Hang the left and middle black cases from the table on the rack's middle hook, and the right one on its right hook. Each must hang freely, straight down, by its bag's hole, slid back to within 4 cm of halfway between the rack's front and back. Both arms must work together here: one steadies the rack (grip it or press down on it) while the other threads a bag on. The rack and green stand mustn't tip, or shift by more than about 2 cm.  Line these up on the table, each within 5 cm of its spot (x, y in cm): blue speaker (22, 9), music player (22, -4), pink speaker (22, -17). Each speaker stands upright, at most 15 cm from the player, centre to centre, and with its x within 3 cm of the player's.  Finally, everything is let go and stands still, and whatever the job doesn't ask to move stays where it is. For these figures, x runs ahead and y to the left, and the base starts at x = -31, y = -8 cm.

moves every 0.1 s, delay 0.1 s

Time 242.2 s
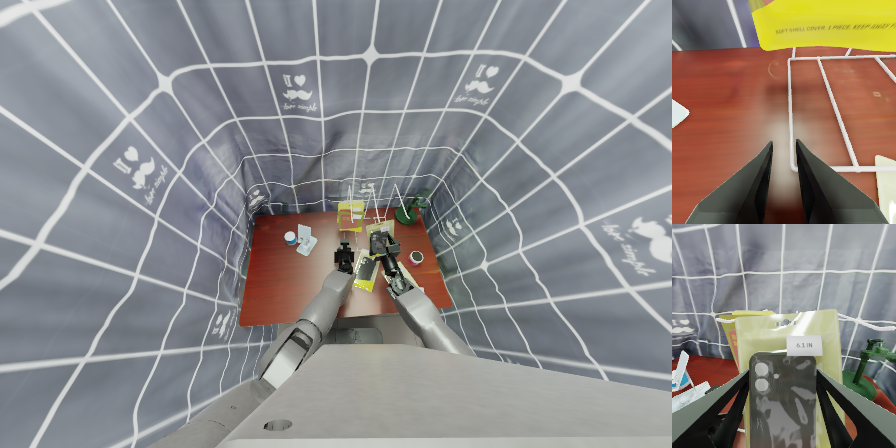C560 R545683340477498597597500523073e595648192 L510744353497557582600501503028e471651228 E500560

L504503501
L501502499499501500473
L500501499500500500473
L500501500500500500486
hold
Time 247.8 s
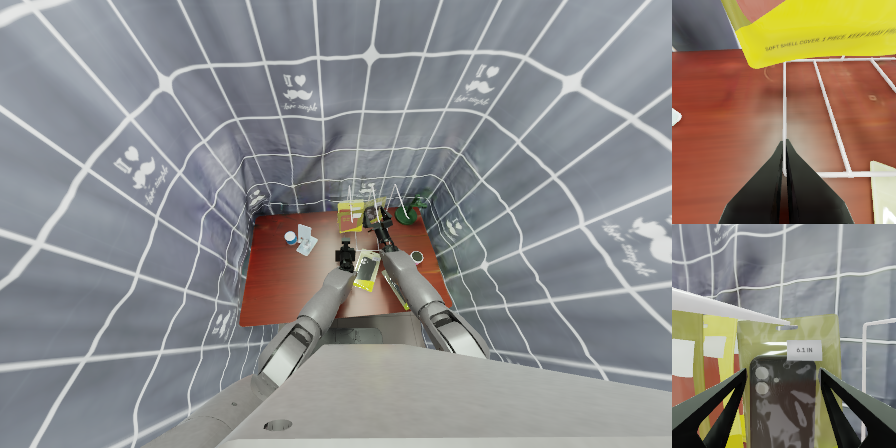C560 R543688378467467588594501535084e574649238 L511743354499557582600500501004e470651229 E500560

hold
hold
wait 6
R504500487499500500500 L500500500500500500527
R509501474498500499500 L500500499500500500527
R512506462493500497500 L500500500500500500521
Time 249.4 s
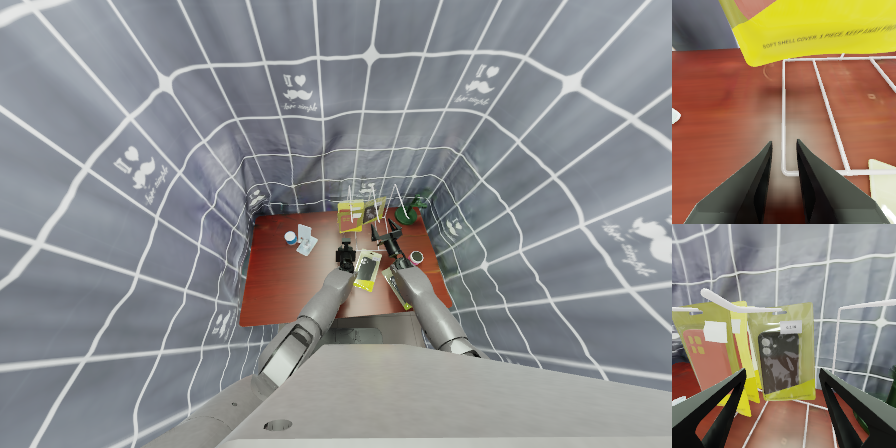C560 R550691360467491594594502534088e585652212 L511744353498557582600500502029e469651229 E500560

R502512475488502498500 L497492498
R505521475483505497500 L497484494
R502518477482506498500 L490480490
R498521477483507499500 L485480490
R496524481482508500500 L477480491
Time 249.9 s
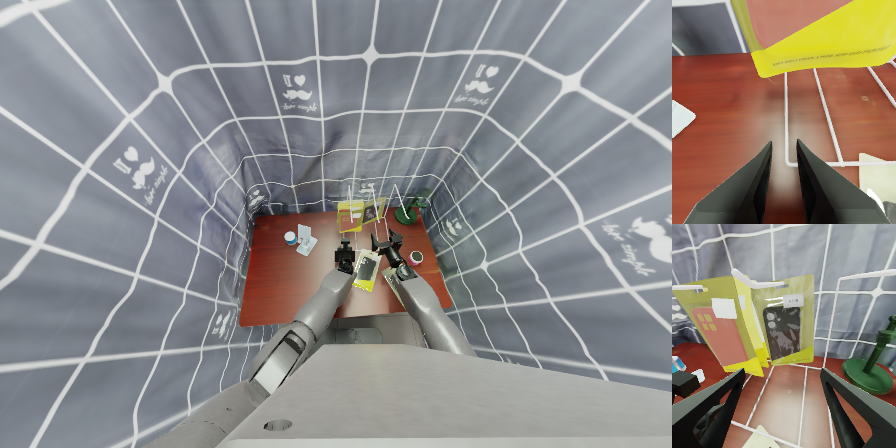C560 R552701349476521595597506523089e585651199 L507736350499558582600501501029e462652223 E500560

R494524484482509501500 L473480492
R490522487483510502500 L484487495
R490522488483510501500 L496495497
R491523488482510501500 L503500498
R492522488482510501500 L508499499
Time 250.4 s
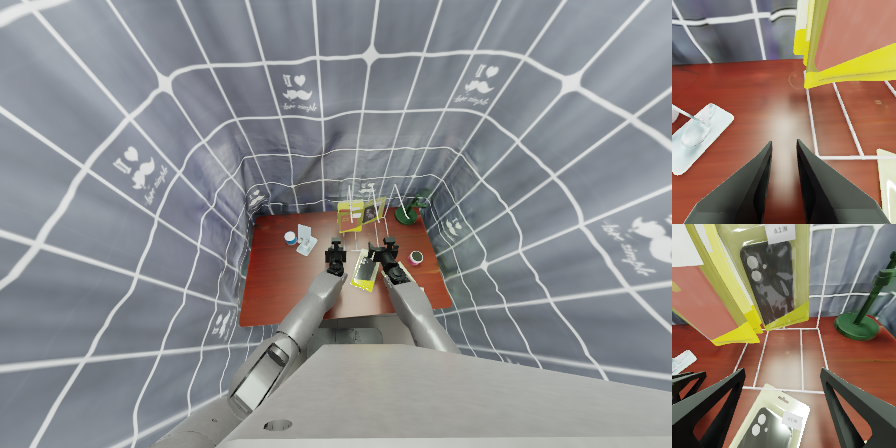C560 R550713343492550586599511503089e576652195 L499733348498558582600502501029e455653218 E500560

R492523489483510501500 L505499500
R490522489483510502500 L502499501
R489522489483510502500
R490522491483510501500
R490522492483510501500
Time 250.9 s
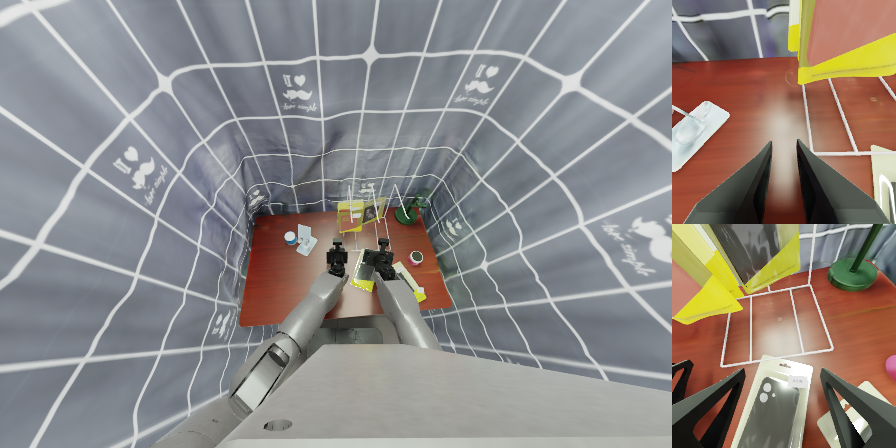C560 R547725336506573568598509482089e564652198 L500733348498558582600501501029e455653218 E500560

R490522492483510501500
R491512496490506501500e490500512
R491510496491505502500e496501512
R496513494490505500500
R505515494489507498500
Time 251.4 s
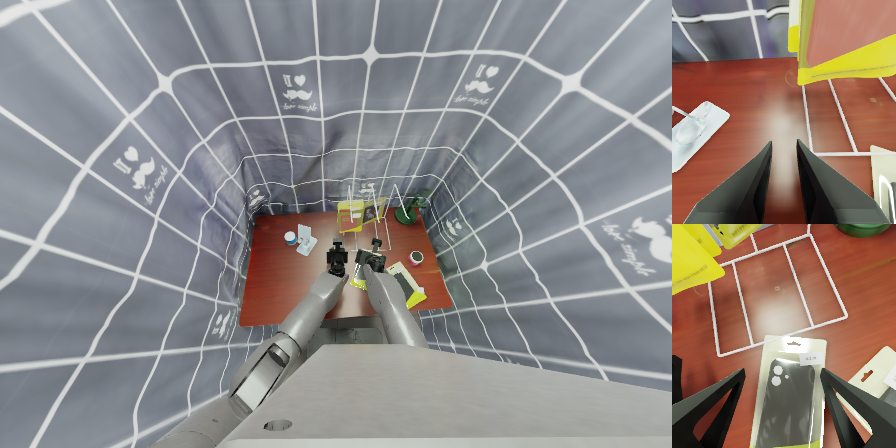C560 R545732333511585552595506470089e556652203 L500733348498558582600501501029e455653218 E500560

R498508498494503500500e501501510
R489505498495502502500e505501509
R495506498495502501500
R508508498494504498500
R502507497494503499500
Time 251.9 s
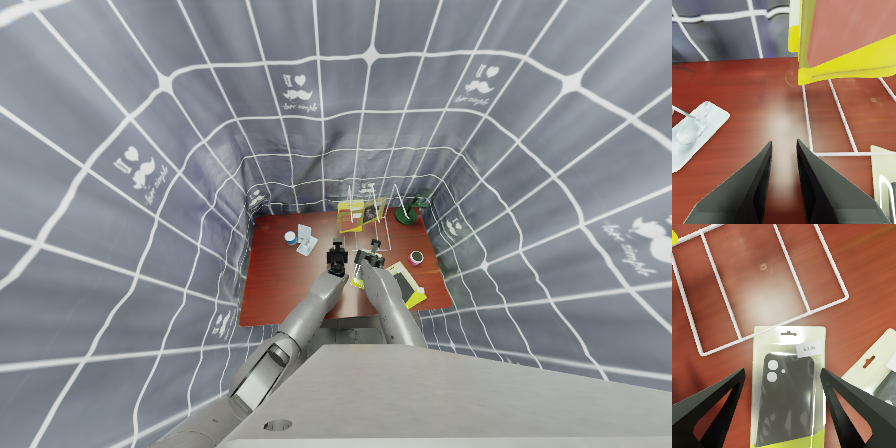C560 R545736331516590540593501463089e554652208 L500733348498558582600501501029e455653218 E500560

R496506497495502500500e499500509
R492506497495502501500e500500509
R498505499496502500500
R503502500
R502500500
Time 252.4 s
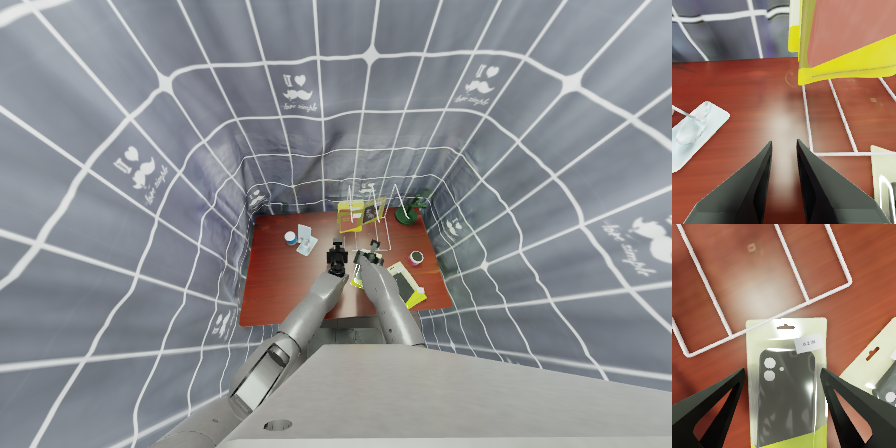C560 R543738331515593534591500459089e553652211 L500733348498558582600501501029e455653218 E500560

hold
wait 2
R500504499498500501500
R499507498497501501500
R498509499496501502500
R498507500496501502500
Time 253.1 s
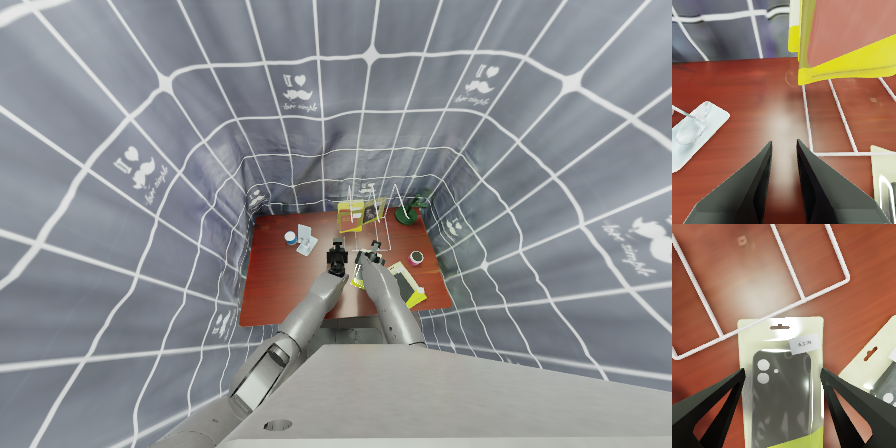C560 R543741329514594530591499459089e553652213 L500733348498558582600501501029e455653218 E500560

R498507502497501502500e506501509
R499507502e509501508
R499507503
R506507501
R504507500
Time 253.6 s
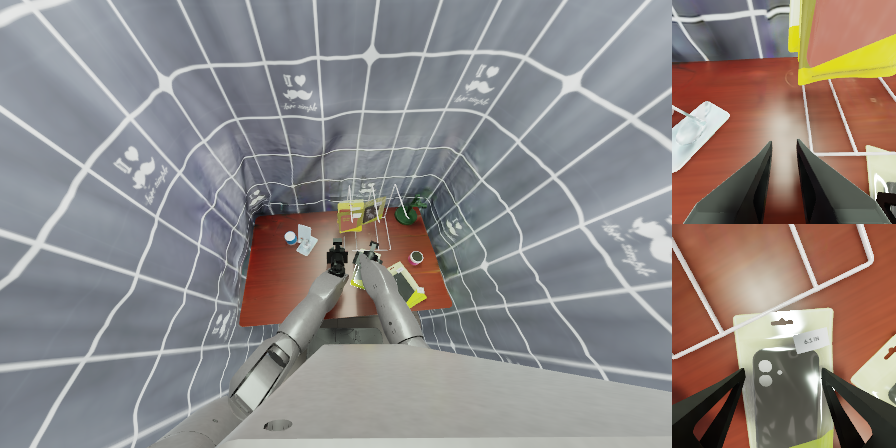C560 R541744329512595527591500459089e553652216 L500733348498558582600501501029e455653218 E500560

R503505502
R503503502501500500475
R504503502501500500475e509501503
R507501497500501498487e510502498
R509500493500501498489
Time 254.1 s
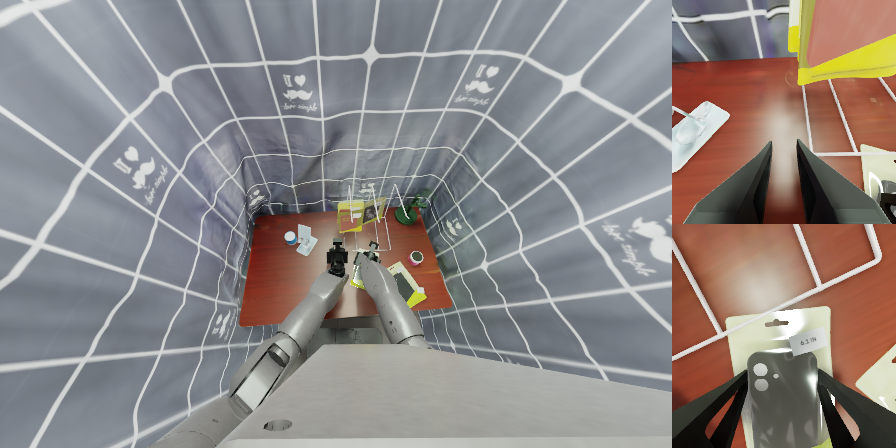C560 R540744330512595528591501459076e555652214 L500733348498558582600501501029e455653218 E500560

R508499487501501499489
R505500481501500499489
R505497482501500499490
R503492487502500498490
R502481495506500497490
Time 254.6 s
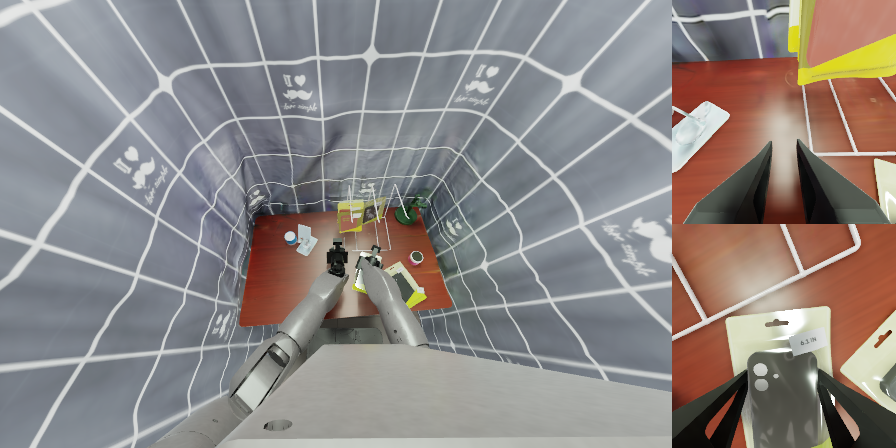C560 R543742323514594530591499459076e557653209 L500733348498558582600501501029e455653218 E500560

R501474498508500497490
R501482500505501498490
R503495497
R502502498
hold
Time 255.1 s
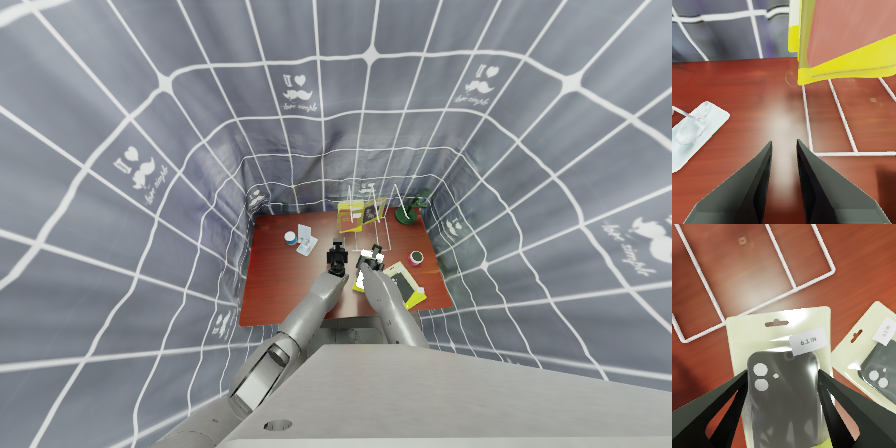C560 R542736324516592536591500459076e559653203 L500733348498558582600501501029e455653218 E500560

hold
R502485501505498500490
R502470503509496500490
R503464502511496499490
R505465502513495498490
R504465503515494499490e515498474
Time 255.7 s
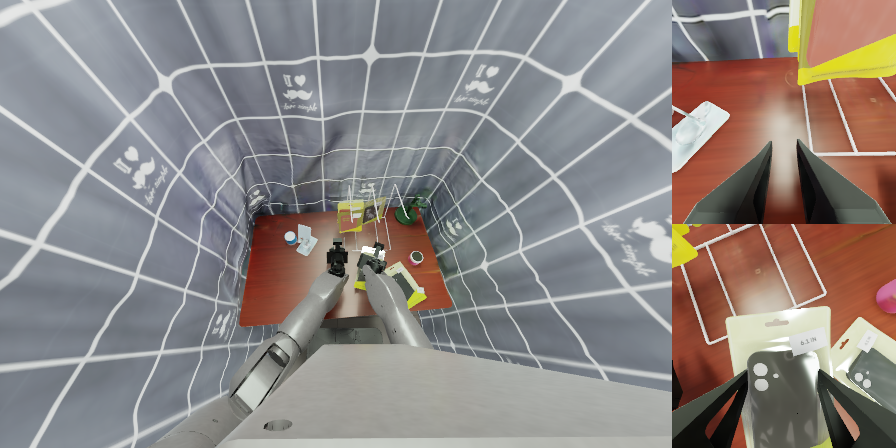C560 R543721326514584552594506466076e564652196 L500733348498558582600501501029e457653219 E500560

R505467503517493499490e517497475 L509506503
R507472502516494498490 L519513507
R502475501516493499490 L527516510
R506476503517493498490 L529513512
R506476504517493498490 L520512512
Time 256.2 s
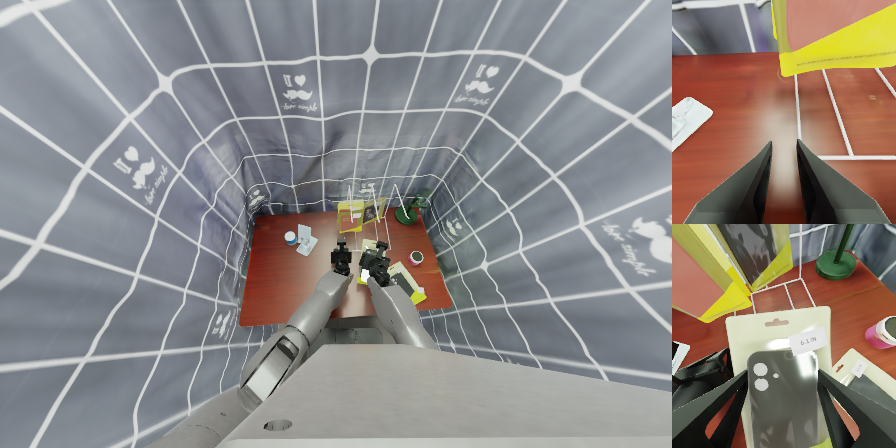C560 R543708328508567574597512478076e573651188 L508739350498558581600500502029e462652224 E500560

R506478504516493498490 L511513510
R504478504517493498490 L504511505
R503478504517493498490 L501509501
R503479503517493498490 L499507500
R503478503517493499490 L499506500
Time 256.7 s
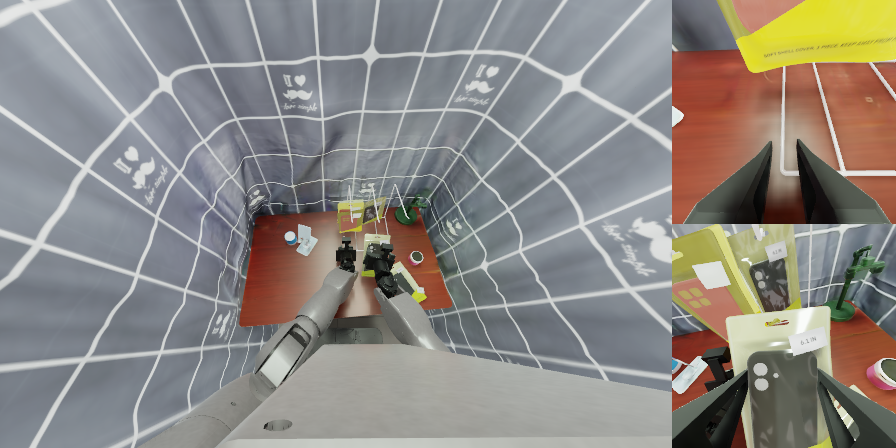C560 R545696331499539592599514495076e586649185 L510743353498557582600500502029e468651230 E500560

R503478505517493499490 L499504500
R504480506516493498490 L500502499
R503482510516493498490 L500502499500501500471
R502486511515494498490e507500508 L500502499500501500471e494500503
R502489510510496499490e502501508 L500502499499501500485e493500504
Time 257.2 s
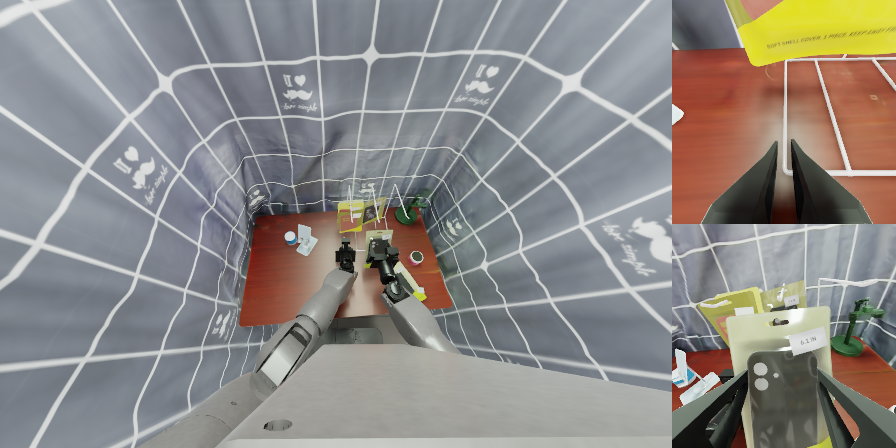C560 R545688334489515598599512509076e593648185 L511743353498557582600500502004e468651230 E500560

R501492511507498499490
R500494511507498499490 L497501501
R500495512506498500490 L498501499
R500496511505498500490
R499496509505498500490 L498501500
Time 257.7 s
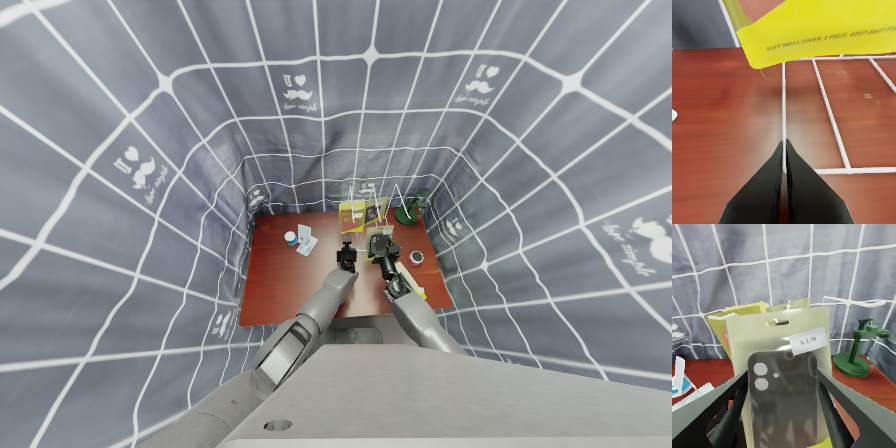C560 R546685339486504599599510514076e593648190 L512743353500557582600500500004e468651231 E500560

R499497509505498500490 L498501500
R499496509504498500490
R500497507503498499490
R499497504
R499498501
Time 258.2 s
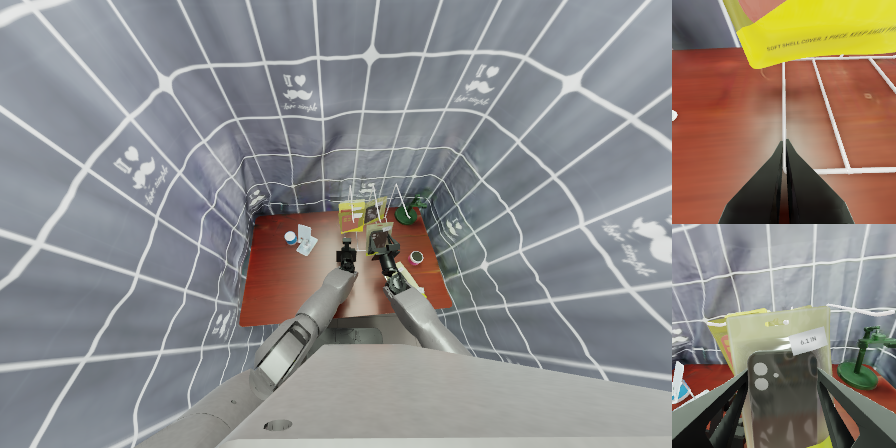C560 R546684342484500599598509516076e593649192 L512743353500557582600500501004e467651231 E500560

hold
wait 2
R502500502
R505501503
R507501504
R506500504
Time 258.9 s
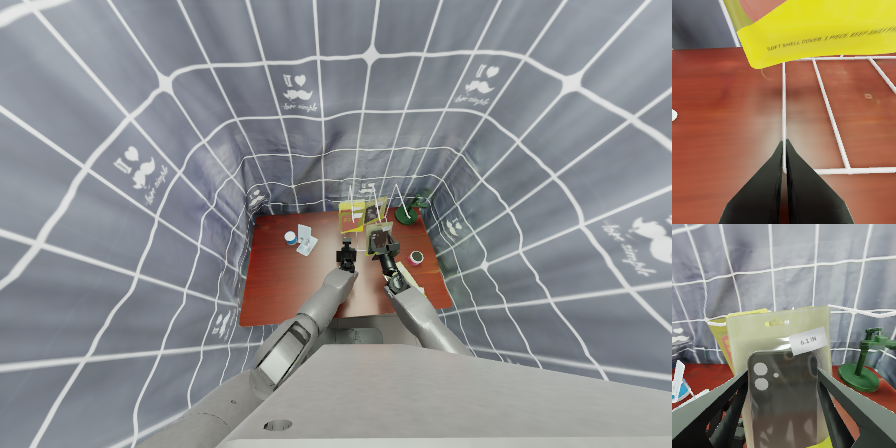C560 R546685342482499598598508518076e594649193 L512743353500557582600500501004e467651231 E500560

R505499504
R503498503
R501499502
R501499501
R502499501
R501499502
R501499501
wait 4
R502502503
R504503506
R503503509
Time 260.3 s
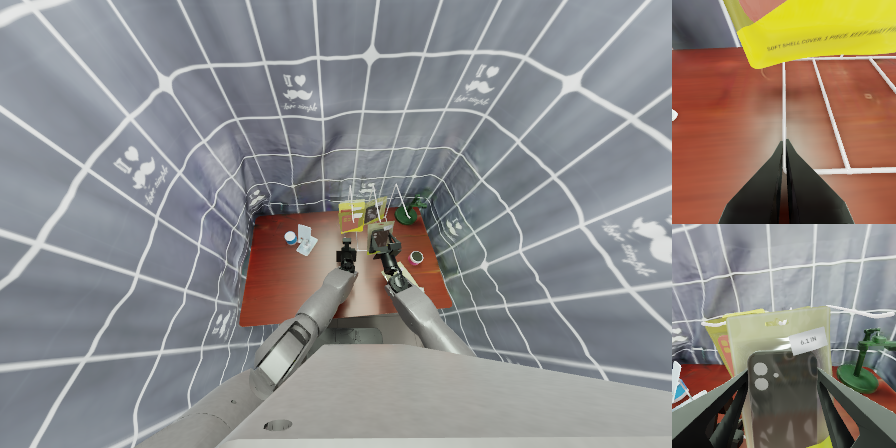C560 R548685344483499598598508517076e594649195 L512743353500557582600500501004e467651231 E500560

R501503509
R499501506
R499502505
R498503505
R498504507
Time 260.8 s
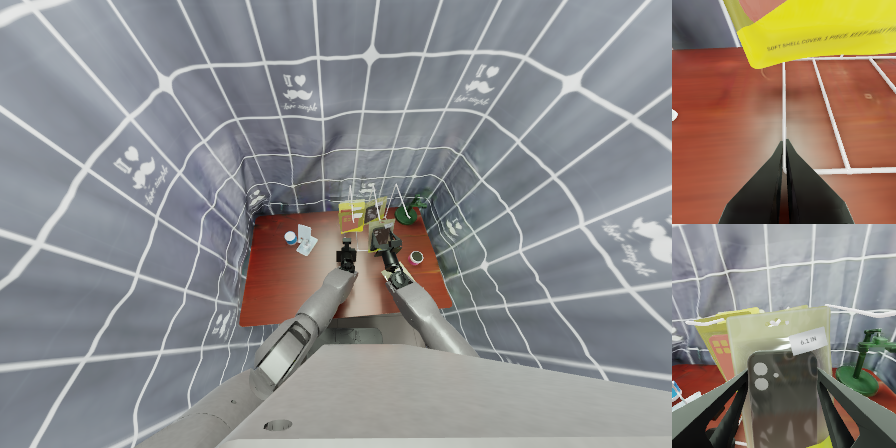C560 R549687347483499599598507517076e594649197 L512743353500557582600500501004e467651231 E500560

R497503508
R497501506
R497501503
R498501500
R498501500
